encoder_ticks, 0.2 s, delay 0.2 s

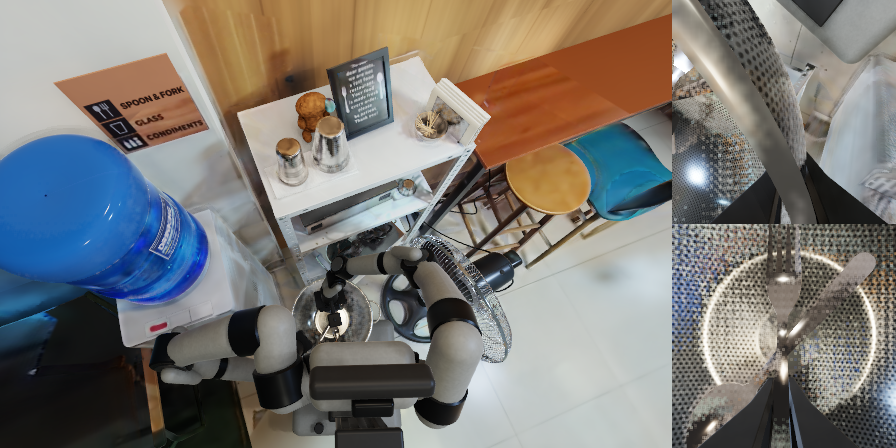R joints -48 -1 -107 -64 -31 -29 -52, 190 54 -563, -37 -7 -93, -18 98 -1, 9. L joints -19 69 -110 -115 -77 43 -16, 95 156 -545, 35 -20 -91, -53 76 -37, 11. Camera 36 56 680, 36 -2 -93, -3 -100 1
1502,2031,831,1323,1699,1721,1460,9,1828,2835,800,735,1168,2535,1863,11

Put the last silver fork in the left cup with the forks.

1462,2049,829,1261,1731,1743,1445,0,1828,2835,800,733,1169,2534,1865,0
